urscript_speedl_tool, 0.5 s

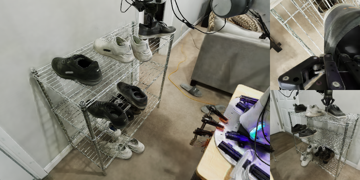R 110 401 1014, 8 100 1, -28 1 96, 9. Camera 634, 0 68 74, 100 -1 0

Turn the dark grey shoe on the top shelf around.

speedl(in_tool([0.017, -0.006, 0.039, 0.05, 0.00, 0.45]), a=5)
rq_move(255)
